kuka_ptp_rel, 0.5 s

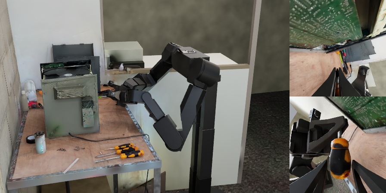R joints -23 43 41 -121 -103 -10 23, 480 -55 119, 41 90 -12, 48 -32 -82, 43. L joints 26 -6 -31 121 75 48 -41, 541 -40 149, 59 -78 -21, -24 -41 88, 5. Torso joints 20. Base. Camera 847 1682 783, -26 -90 -34, -96 28 0

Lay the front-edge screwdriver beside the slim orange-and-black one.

R: PTP_REL {A1 2.63, A2 5.59, A3 -2.94, A4 -1.22, A5 -3.64, A6 3.06, A7 0.79}
R: GRIP(43.9)
L: PTP_REL {A1 1.08, A2 -0.22, A3 -0.06, A4 0.02, A5 -0.17, A6 2.89, A7 -1.42}
L: GRIP(0.0)
